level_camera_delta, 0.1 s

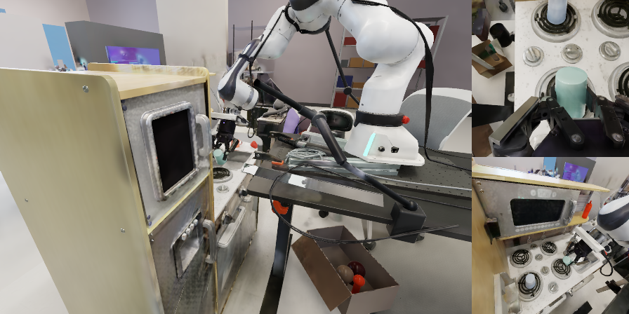R -71 379 876, -24 81 -53, -92 -1 40, 45. Camera 469, 0 40 92, 100 0 0

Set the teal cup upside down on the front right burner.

R493513496474502512459
